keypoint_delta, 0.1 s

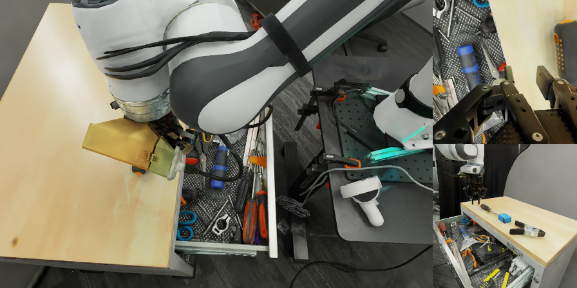R -92 502 239, 4 100 -2, -94 4 33, 29. Camera 559, 1 89 45, 100 -1 0

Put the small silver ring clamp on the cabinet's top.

R529501473496502497491499510
